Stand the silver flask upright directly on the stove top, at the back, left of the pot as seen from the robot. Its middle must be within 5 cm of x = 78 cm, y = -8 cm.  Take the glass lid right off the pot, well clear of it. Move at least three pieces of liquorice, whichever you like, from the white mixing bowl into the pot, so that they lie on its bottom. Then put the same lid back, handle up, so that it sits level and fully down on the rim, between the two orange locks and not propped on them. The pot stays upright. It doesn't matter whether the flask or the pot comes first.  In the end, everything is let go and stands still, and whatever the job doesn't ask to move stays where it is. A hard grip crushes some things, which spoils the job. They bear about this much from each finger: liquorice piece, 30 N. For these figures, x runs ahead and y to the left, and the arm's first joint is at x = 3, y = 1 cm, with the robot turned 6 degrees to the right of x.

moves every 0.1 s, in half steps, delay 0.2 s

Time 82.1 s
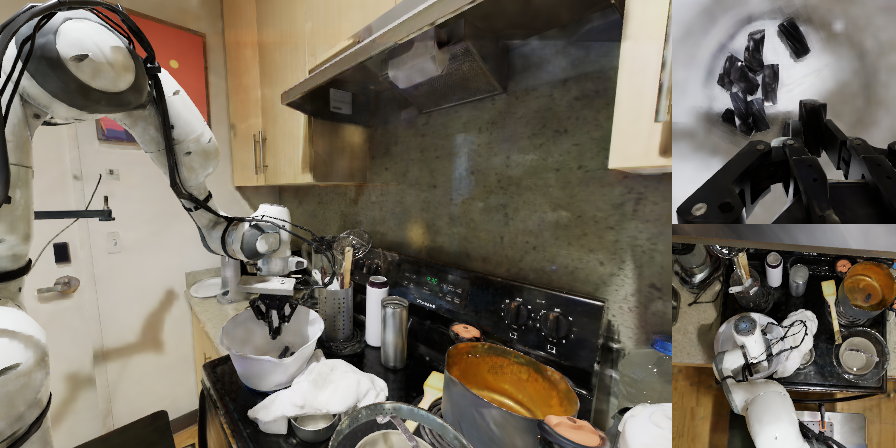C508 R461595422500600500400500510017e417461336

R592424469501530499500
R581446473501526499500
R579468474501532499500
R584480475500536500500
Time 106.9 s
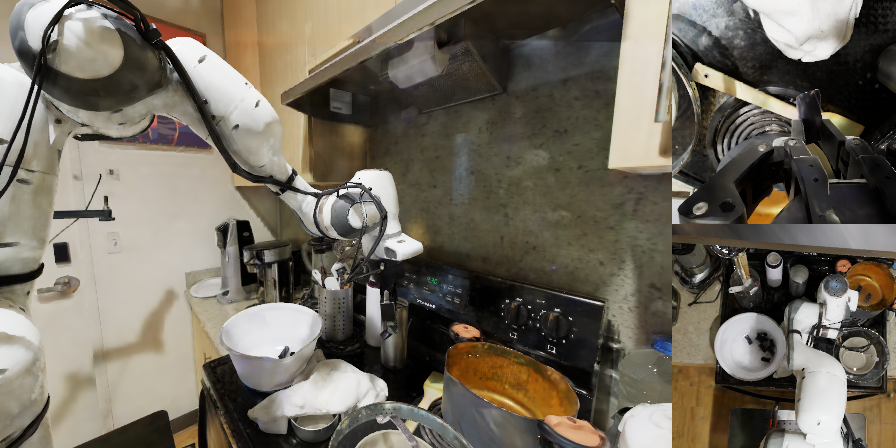C508 R535577389511599498521500598015e430465336

R591512485496484502500
R594512485496482502500
R604512483497478503500
R587514486497484503500
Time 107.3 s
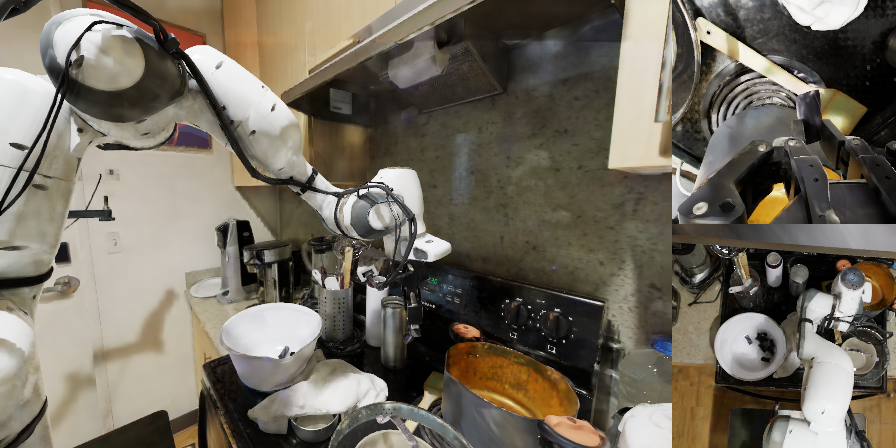C508 R547576385511599499512500599015e436468338

R591516485497482503500
R597516484497482503500
R607514482499478504500
R590516486497484503500
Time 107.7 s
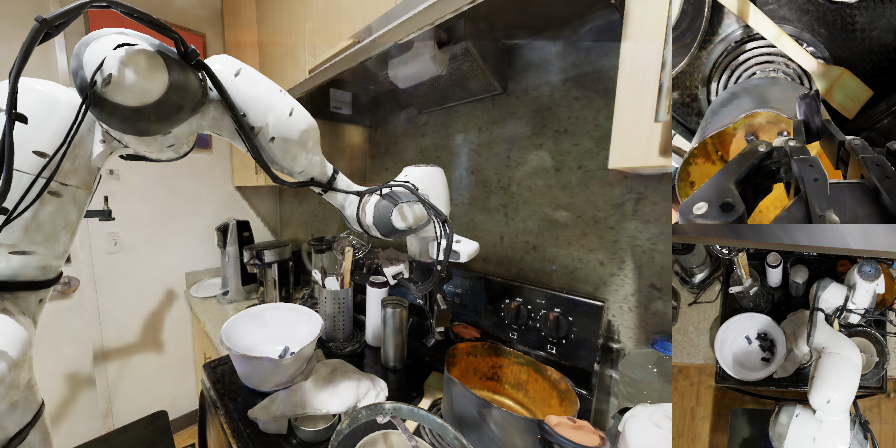C508 R557575381511599500502500600015e442472340

R594524485499480504500
R597532484499474504500
R600534484499472504500
R599554481499478504500
